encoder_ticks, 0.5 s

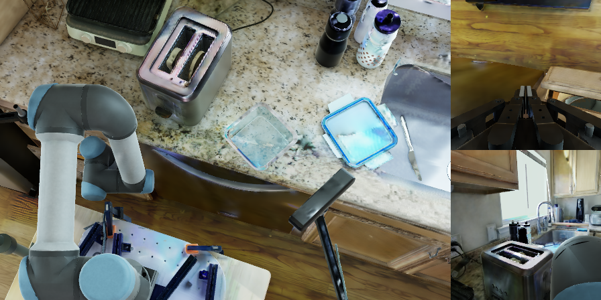R joints -162 -12 114 -188 -107 191, 379 188 -360, 3 -29 -96, -12 95 -29, 1. Camera -42 -302 1508, 32 10 -94, 31 -95 0
200,1915,3343,-97,834,4222,1

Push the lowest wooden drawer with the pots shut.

197,2037,3254,0,807,4148,1
